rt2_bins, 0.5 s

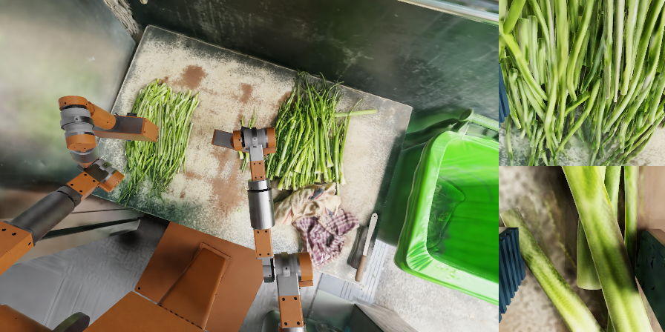R 557 81 15, 14 6 -99, 25 -97 -2, 51. L 421 357 106, 0 0 -100, 38 -92 0, 70. Camera 427 -11 840, 9 5 -99, 46 -89 0

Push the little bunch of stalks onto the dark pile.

0 127 132 129 130 128 129 139 128 128 128 128 128 128 53
